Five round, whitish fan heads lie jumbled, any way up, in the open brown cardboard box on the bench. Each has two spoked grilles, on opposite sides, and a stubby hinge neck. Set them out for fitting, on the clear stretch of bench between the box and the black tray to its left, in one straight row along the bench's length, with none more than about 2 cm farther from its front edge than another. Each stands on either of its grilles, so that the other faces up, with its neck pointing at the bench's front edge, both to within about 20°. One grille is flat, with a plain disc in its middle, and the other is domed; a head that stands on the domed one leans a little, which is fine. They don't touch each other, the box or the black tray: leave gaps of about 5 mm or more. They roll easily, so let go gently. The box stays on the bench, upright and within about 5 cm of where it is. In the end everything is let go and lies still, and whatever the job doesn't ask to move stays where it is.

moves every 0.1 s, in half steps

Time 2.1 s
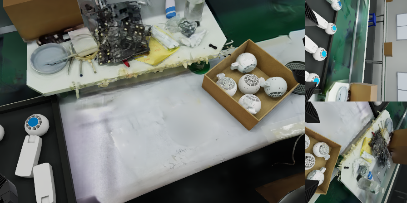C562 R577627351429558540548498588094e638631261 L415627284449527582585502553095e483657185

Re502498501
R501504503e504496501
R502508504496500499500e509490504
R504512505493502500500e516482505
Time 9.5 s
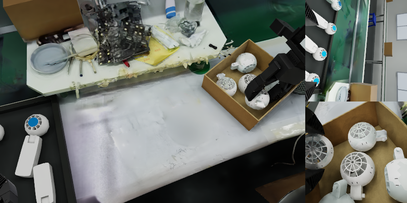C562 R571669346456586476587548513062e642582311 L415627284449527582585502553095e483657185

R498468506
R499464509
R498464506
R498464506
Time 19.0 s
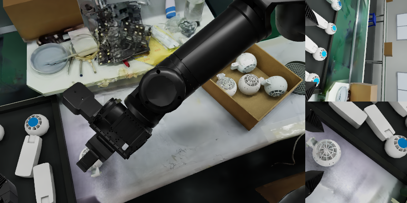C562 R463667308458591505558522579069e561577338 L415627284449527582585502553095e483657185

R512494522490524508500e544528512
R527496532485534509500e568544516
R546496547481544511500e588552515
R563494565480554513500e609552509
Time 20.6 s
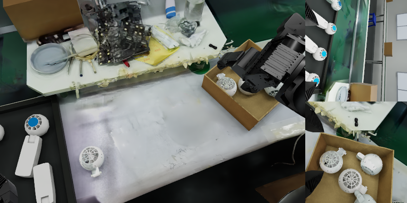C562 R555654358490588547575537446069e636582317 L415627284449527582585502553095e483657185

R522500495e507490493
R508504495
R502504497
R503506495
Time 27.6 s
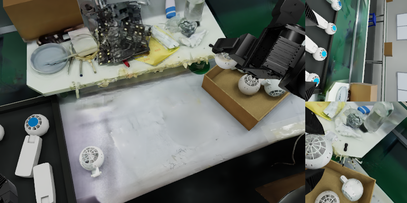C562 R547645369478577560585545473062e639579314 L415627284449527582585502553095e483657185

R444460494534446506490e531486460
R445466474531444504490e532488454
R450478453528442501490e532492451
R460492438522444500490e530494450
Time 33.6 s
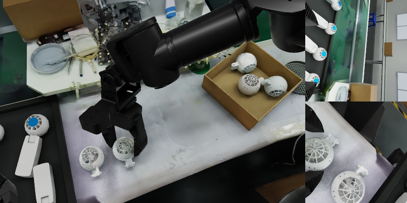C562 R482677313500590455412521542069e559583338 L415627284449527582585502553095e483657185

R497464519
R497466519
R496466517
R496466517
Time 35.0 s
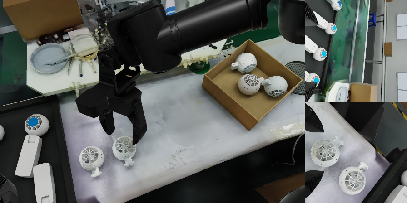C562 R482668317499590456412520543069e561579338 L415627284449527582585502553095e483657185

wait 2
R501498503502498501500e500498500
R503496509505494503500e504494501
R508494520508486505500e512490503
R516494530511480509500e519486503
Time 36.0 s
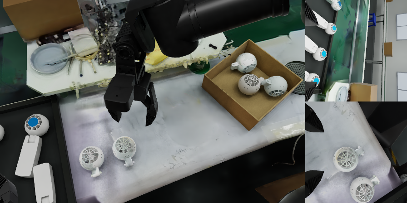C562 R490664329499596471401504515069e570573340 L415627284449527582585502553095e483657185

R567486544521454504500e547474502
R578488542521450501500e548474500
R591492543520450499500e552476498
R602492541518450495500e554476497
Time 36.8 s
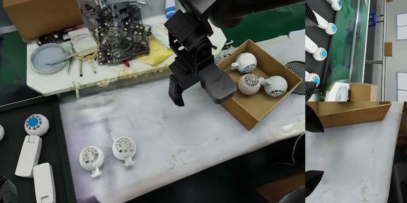C562 R531660346518598504419518445069e590564338 L415627284449527582585502553095e483657185

R621494538513456480500e550492490
R615492537510460478500e544494491
R606492536510464478500e538496489
R595492534509468479500e535498490
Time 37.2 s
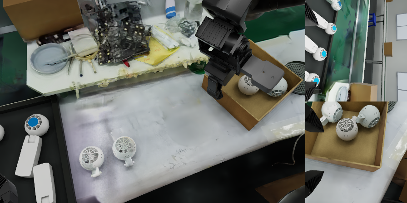C562 R554659354530593519442534426069e599563336 L415627284449527582585502553095e483657185

R581492527507474483500e530500491
R562492522504480486500e524500492
R548494515503484488500e518500495
R528496509503492492500e509500497
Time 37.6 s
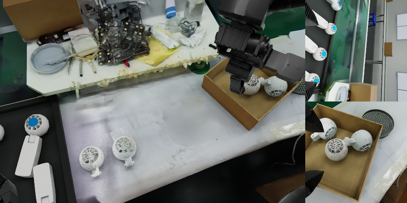C562 R565657358535590527456541420069e604563335 L415627284449527582585502553095e483657185

R511500502e504500498
R504500501
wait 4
R505512503
R509522508
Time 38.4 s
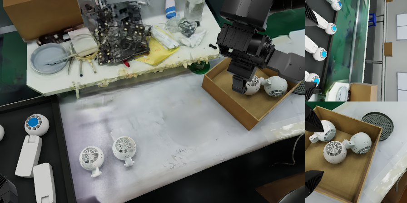C562 R567658360536589528457542420069e604564335 L415627284449527582585502553095e483657185

R512530508
R511532505
R507520500
R508520503
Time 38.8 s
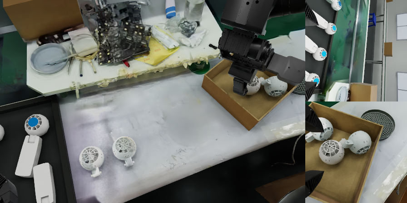C562 R568662361536589528457542420069e605566336 L415627284449527582585502553095e483657185

R508526505
R513532506499500497500
R511532505
R506520502
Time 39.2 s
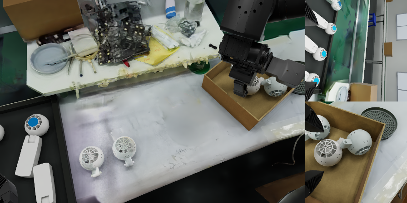C562 R570667363537589528457543420069e604568336 L415627284449527582585502553095e483657185

R506520502
R508526505
R513530506
R513530506
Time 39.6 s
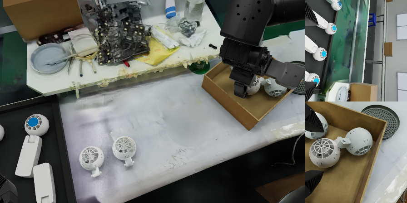C562 R572671364536589528458543420069e604570336 L415627284449527582585502553095e483657185

R511530505
R512530503
R512530503
R511526502
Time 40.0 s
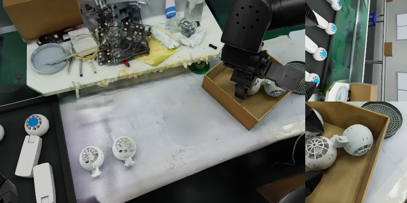C562 R574676366536589528458543420069e604572337 L415627284449527582585502553095e483657185

R509520501
R504514501
R503510499498502499483
R501506498500502500483
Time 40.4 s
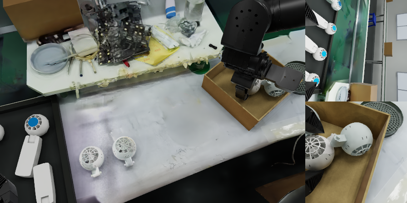C562 R575678366537589528457543420064e604573337 L415627284449527582585502553095e483657185

R499504497500500500486
R501504496498500499492
R502504497498500499492
R502504497498500499492
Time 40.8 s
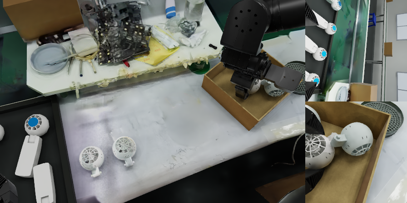C562 R575678366537589528457543421061e604573337 L415627284449527582585502553095e483657185

R499492494
R497480493
R495470497
R492466502
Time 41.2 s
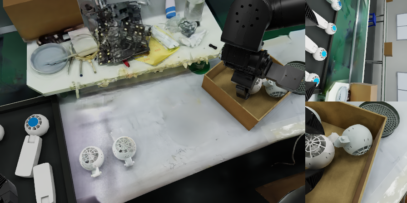C562 R574675365538589527457542420061e604572337 L415627284449527582585502553095e483657185

R492468502
R492468502
R493468500
R496478502
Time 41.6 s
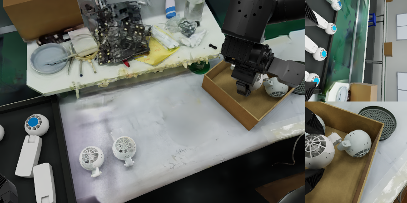C562 R573670364537589527457542420061e605570336 L415627284449527582585502553095e483657185

R498478503
R499472502
R498466503
R498466503
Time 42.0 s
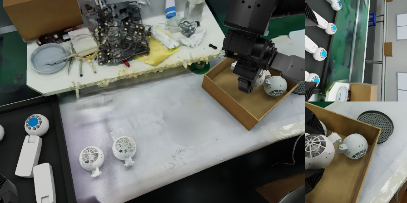C562 R573665364538589527457542420061e606568335 L415627284449527582585502553095e483657185

R497466505
R497466505
R498466503
R499466504
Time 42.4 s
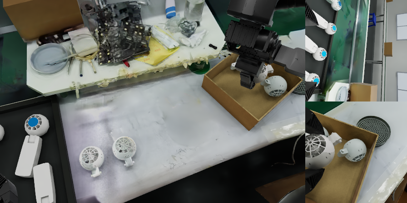C562 R573659364538589527457542420061e607565335 L415627284449527582585502553095e483657185

R499466504
R498466506
R498466506
R498466506
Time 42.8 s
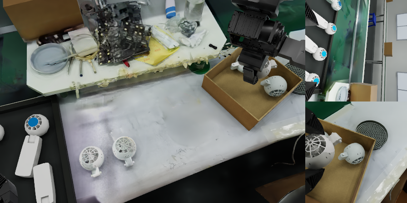C562 R573653363537589526457542420061e608563334 L415627284449527582585502553095e483657185

R499466504e499470490
R499466504e499468490
R498474506
R499488504
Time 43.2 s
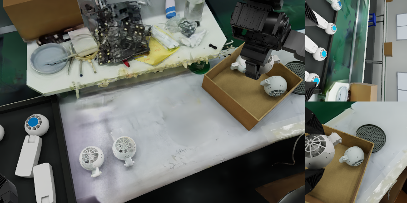C562 R573648364537589527457542420061e607559333 L415627284449527582585502553095e483657185

R499494504
R499496504
R499496504
R499496504
R499496504
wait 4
R496500499501502503490e500500500
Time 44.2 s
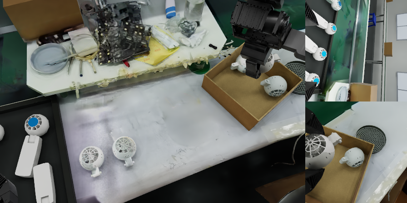C562 R573648364537589527457542420061e607559333 L415627284449527582585502553095e483657185

R483504496501504506490e497500501
R466508490500510507490e490500505
R449512483498516511490e480500508
R437518483498520513490e475502510
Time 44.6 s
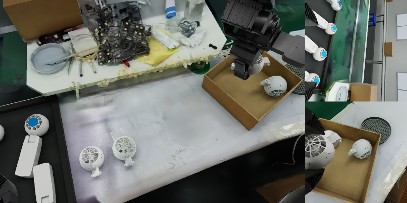C562 R564649362533591525447539425061e604558333 L415627284449527582585502553095e483657185

R425522480497524515490e471504512
R414524475496528517490e463506512
R408524473496532517490e461508513
R403526470496536517490e458510513
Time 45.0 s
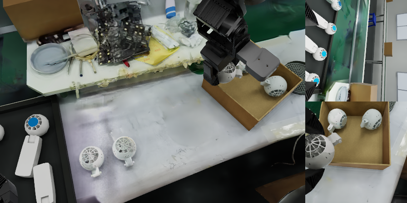C562 R545652358525595517427530438061e597559336 L415627284449527582585502553095e483657185

R400528466495540516490e454514513
R403530463491542513490e451518513
R406532460489546510490e449522512
R411534456488548507490e447526511
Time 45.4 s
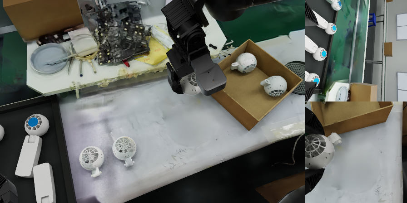C562 R525657351519598504409519464061e587562338 L415627284449527582585502553095e483657185

R418536454488546504490e448528509
R427538450486546500490e450532508
R437538447485546497490e451534506
R449540443486546493490e455536504
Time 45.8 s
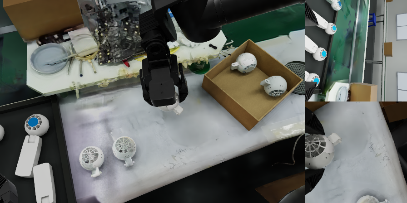C562 R510663341518598488402517496061e577568340 L415627284449527582585502553095e483657185

R458538439483544489490e456538502
R468538439483540489490e460538500
R477534444484534487490e465534499
R484530444485530486490e468532498
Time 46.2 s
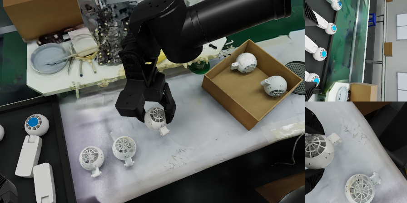C562 R503670330520594473406526521061e569574340 L415627284449527582585502553095e483657185

R490526450487526487490e472530499
R495522456489520488490e479526499
R498518467492514490490e485520497
R500512478494508494490e491514499
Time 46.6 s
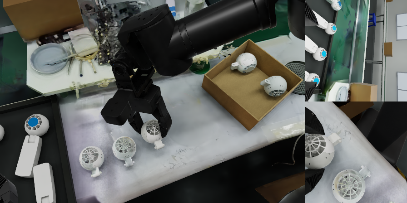C562 R501673323523591465411534531061e565578339 L415627284449527582585502553095e483657185

R502506489497504498490e497508501
R503504495
R503504495
R503504495
R502504497
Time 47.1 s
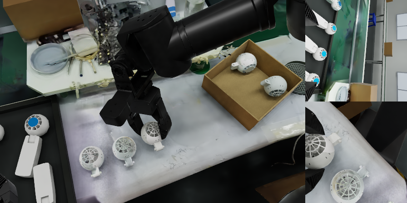C562 R501673322523590464412535532061e565578339 L415627284449527582585502553095e483657185

R502504497
hold
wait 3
R500512500
R500524500
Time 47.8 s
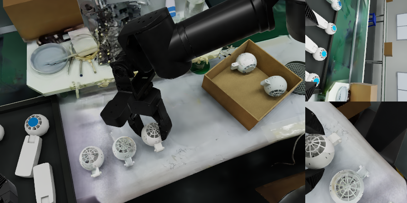C562 R501675322522590463412535532061e564579339 L415627284449527582585502553095e483657185

R502524501
R503518499
R500514500
R500510500
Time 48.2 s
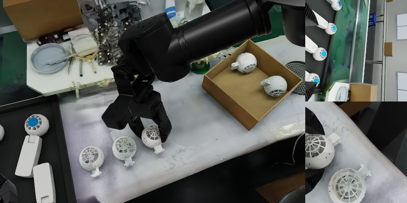C562 R502678322522590463412535532061e564581339 L415627284449527582585502553095e483657185

R500506500
R500504500501500498514
R500504500501498498509
R502502501500498500507
